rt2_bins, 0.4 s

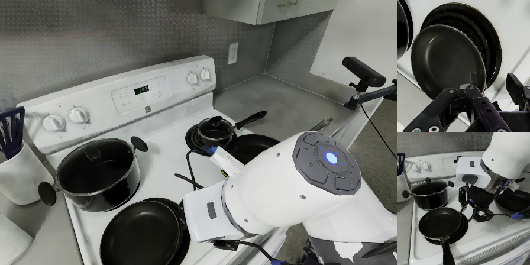R 429 422 141, 42 15 -89, -86 -25 -45, 41. Camera 287 548 589, 54 -54 -64, -71 -71 0

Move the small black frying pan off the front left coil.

0 129 139 126 128 127 138 135
